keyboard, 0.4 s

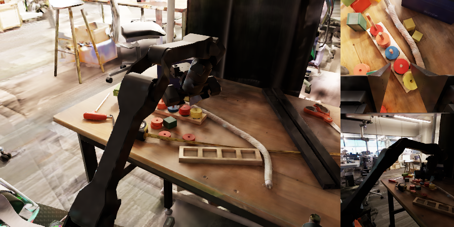R 47 474 886, -22 88 42, 89 0 46, 43. Camera 519, 0 50 87, 100 0 0

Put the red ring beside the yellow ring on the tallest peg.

> f6 x1
